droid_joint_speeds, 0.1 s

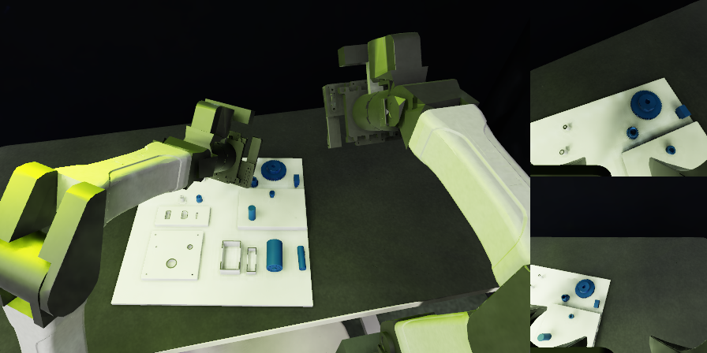R joints 0 73 72 -40 0 0, 341 -247 231, 75 1 -66, 1 -100 -1, 73. L joints -35 111 79 -9 -2 -2, 421 -35 88, 64 -40 -66, -53 -85 0, 74. Camera -115 1 703, 64 -13 -76, -19 -98 0

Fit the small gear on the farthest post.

[0.00, 0.00, 0.00, 0.00, 0.00, 0.00, 0.01, -0.04, 0.17, 0.14, 0.04, 0.06, 0.04, 0.00]
